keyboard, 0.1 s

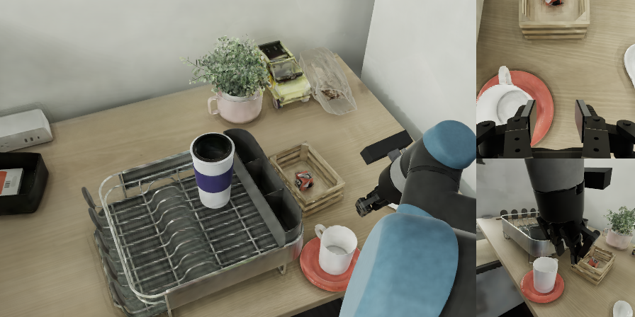R 264 813 635, -18 93 32, 87 0 49, 36. Camera 972, 0 73 68, 100 0 0

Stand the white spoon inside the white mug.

> d3 f2 w2 e1
